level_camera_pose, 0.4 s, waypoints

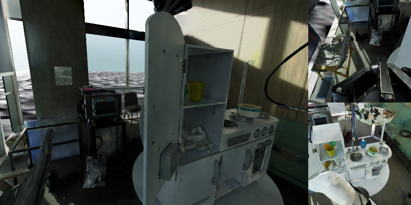R 0 -132 448, -53 59 61, 81 14 56, 0. Camera 743, 1 22 98, 100 -3 0
R500467362447559561581514556000

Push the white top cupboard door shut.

R522469352449560562583514554000
